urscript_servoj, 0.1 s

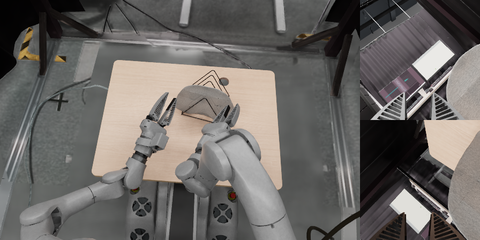R joints 42 25 -158 -124 -24 -45 78, 594 -156 262, 88 -41 -22, 18 73 -66, 34. L joints 60 54 68 -104 -3 -3 46, 634 81 233, 91 -36 21, -13 -72 -69, 35. Camera 10 12 1300, 45 2 -89, 7 -100 2
servoj([0.7277, 0.4356, -2.7549, -2.1593, -0.4121, -0.7923, 1.3673]) # right
rq_move(182) # right
servoj([1.0450, 0.9439, 1.1899, -1.8167, -0.0451, -0.0584, 0.7973]) # left
rq_move(181) # left

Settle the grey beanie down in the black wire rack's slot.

servoj([0.7313, 0.4342, -2.7515, -2.1617, -0.4125, -0.7943, 1.3667]) # right
rq_move(178) # right
servoj([1.0453, 0.9422, 1.1907, -1.8195, -0.0414, -0.0556, 0.7967]) # left
rq_move(179) # left
